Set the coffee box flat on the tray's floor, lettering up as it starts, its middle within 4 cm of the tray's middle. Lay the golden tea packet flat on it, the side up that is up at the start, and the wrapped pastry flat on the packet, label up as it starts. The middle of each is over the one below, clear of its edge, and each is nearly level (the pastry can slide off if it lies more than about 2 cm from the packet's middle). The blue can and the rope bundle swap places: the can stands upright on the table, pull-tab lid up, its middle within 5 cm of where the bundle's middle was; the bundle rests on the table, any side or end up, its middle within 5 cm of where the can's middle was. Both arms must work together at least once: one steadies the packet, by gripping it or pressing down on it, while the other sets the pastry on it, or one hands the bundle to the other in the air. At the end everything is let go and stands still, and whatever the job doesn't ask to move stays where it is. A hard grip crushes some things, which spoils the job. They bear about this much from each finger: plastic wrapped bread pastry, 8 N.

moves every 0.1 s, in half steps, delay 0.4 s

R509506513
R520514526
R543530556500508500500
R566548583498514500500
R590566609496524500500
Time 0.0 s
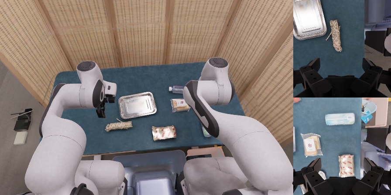C557 R565709369499600500504500400085e569624250 L442711364501600498502498400085e443624247

R604580629492532499500
R609586639490542497500
R609588643490548497500
R603588642490554497500
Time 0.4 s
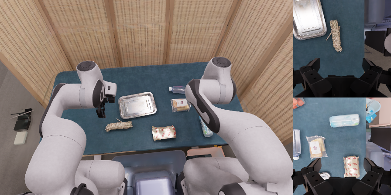C557 R569711375498600504499504400085e568622256 L442711364501600498502498400085e443624247

R599586638492558497500
R598584634492562497500
R596584632494564497500
R594584630496566500500
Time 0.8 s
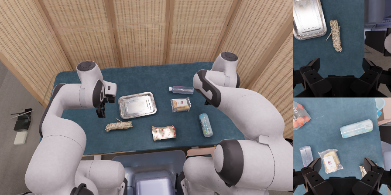C557 R584721393498600503479503402085e569617279 L442711364501600498502498400085e443624247

R590586629496566500500
R586588627498568502500
R584592627498570504500
R581596622500568504500
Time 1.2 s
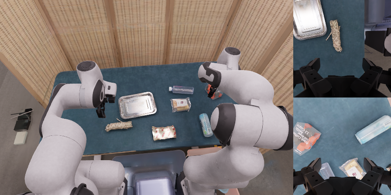C557 R598732410500600502450501413085e572619304 L442711364501600498502498400085e443624247

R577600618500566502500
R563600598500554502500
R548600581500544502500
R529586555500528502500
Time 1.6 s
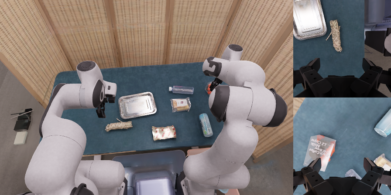C557 R611743426500600501424501435085e577626324 L442711364501600498502498400085e443624247

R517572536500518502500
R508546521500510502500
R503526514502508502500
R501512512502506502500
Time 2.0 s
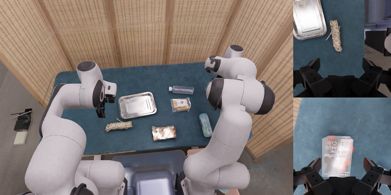C557 R620756438500600500410500456085e580637339 L442711364501600498502498400085e443624247

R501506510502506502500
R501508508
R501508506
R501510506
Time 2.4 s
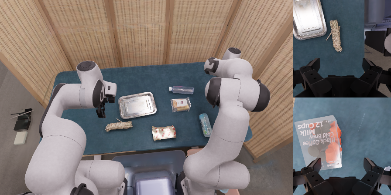C557 R621763440501600500409500459085e582642344 L442711364501600498502498400085e443624247

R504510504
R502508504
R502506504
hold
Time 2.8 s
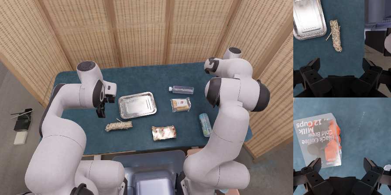C557 R621763441500600500408500461085e582642344 L442711364501600498502498400085e443624247

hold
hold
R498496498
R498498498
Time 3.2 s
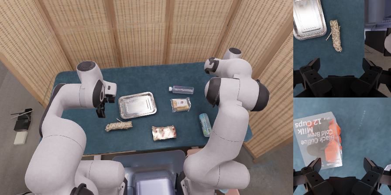C557 R621764441499600500408500462085e582643345 L442711364501600498502498400085e443624247

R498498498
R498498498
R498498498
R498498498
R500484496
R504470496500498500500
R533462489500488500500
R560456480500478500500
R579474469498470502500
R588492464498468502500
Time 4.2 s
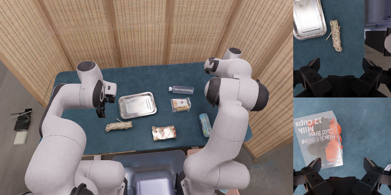C557 R622764442500600500408500462085e582643345 L442711364501600498502498400085e443624247

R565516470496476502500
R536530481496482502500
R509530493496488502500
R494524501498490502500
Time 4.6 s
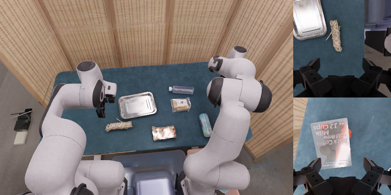C557 R629760441500600502411501455085e584642344 L442711364501600498502498400085e443624247

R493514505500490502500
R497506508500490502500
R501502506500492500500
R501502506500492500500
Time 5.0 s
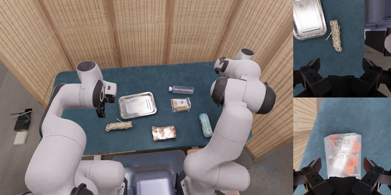C557 R636762437500600501413500450085e587643344 L442711364501600498502498400085e443624247

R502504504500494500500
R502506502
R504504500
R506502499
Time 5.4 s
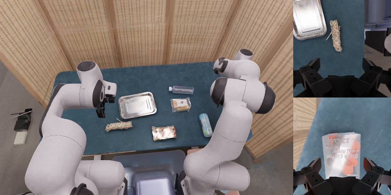C557 R635763438500600500414500449085e587644344 L442711364501600498502498400085e443624247

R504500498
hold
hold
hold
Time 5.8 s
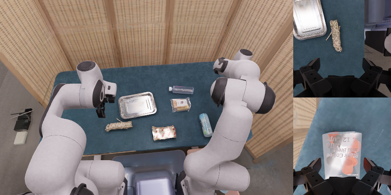C557 R635763438499600501415500447085e587644344 L442711364501600498502498400085e443624247

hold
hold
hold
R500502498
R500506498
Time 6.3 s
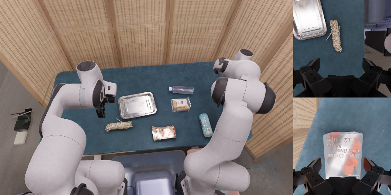C557 R636763438499600501415500447085e588644344 L442711364501600498502498400085e443624247

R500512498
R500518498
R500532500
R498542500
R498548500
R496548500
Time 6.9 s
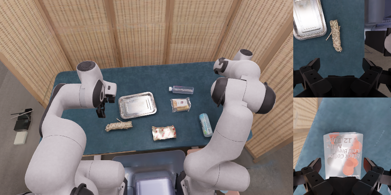C557 R636764438500600500415500447085e588644345 L442711364501600498502498400085e443624247

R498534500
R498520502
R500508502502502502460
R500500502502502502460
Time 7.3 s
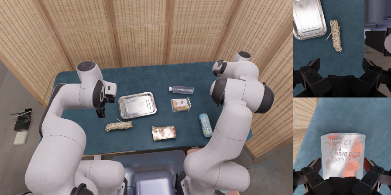C557 R636769438500600500416500446085e588646346 L442711364501600498502498400085e443624247

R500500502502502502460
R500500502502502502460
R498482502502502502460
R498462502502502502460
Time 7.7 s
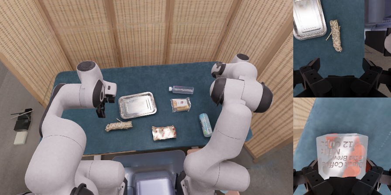C557 R635772438500600499416500446079e588648347 L442711364501600498502498400085e443624247

R474430498502496502490
R449400491500492502490
R398390478498480502490
R355392462498470502490
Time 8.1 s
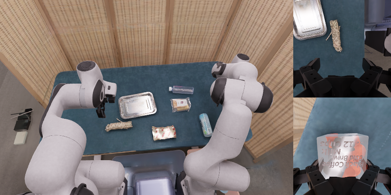C557 R636772438500600500416500446075e588648347 L442711364501600498502498400085e443624247

R322412447496462500490
R307432435496460500490
R308450429494458499490
R314462430496458498490
